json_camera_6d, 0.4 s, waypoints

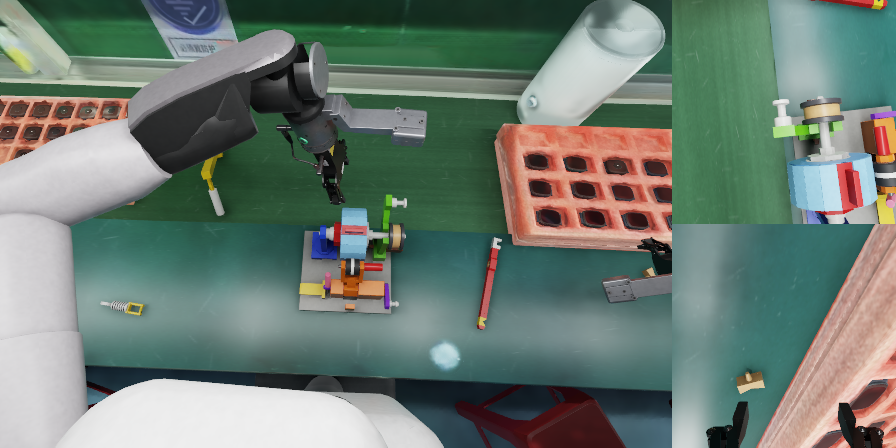R 662 85 743, 30 1 95, -25 -96 9, 69. L 11 -83 646, 24 33 91, -13 94 -31, 69. Camera 841, 0 -33 -94
{"right": {"position": [0.662, 0.085, 0.743], "rotation": [-0.921, 0.267, 0.285, -0.251, -0.964, 0.092], "gripper": 0.069}, "left": {"position": [0.011, -0.083, 0.646], "rotation": [0.962, 0.045, -0.268, -0.129, 0.943, -0.305], "gripper": 0.069}}

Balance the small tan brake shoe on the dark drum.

{"right": {"position": [0.726, 0.119, 0.792], "rotation": [-0.800, 0.476, 0.365, -0.379, -0.873, 0.308], "gripper": 0.070}, "left": {"position": [0.011, -0.083, 0.646], "rotation": [0.962, 0.045, -0.269, -0.129, 0.943, -0.305], "gripper": 0.070}}
